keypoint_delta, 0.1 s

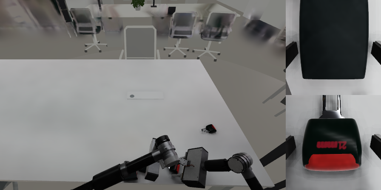R 159 736 253, -55 80 25, 40 -1 92, 71. L 26 739 253, -13 99 4, 19 -1 98, 71. Base. Camera 761, -1 68 73, 100 1 0

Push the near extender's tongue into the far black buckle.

R500501499501501505497501496 L498503500497499497499500506 B500500500
